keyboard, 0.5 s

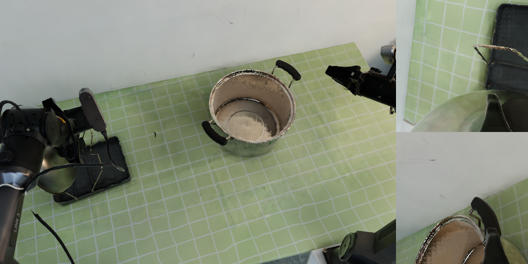R 342 639 488, -67 34 66, 62 75 23, 41. L -275 628 310, -10 92 38, 42 39 -82, 36. Camera 831, 0 89 45, 100 0 0

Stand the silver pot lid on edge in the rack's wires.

L> a3 f39 s1 k4 e1 l2 x36
